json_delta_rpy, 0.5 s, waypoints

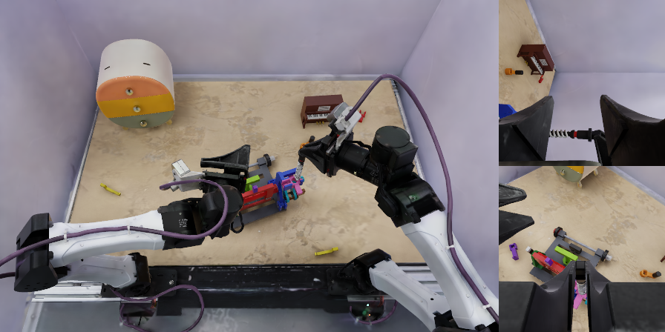R 236 -124 331, 62 75 -23, 77 -63 -1, 11. L 232 24 302, 99 -9 -14, 13 -10 99, 52. Camera -162 13 966, 49 -1 -87, -1 -100 0

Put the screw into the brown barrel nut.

{"right": {"position": {"x": 0.1, "y": 2.5, "z": -10.8}, "rotation": {"roll": 0.6, "pitch": -1.9, "yaw": -1.1}, "grip": 0.00}, "left": {"position": {"x": 0.1, "y": 0.2, "z": 0.0}, "rotation": {"roll": -0.1, "pitch": 0.0, "yaw": 0.0}, "grip": 0.59}}
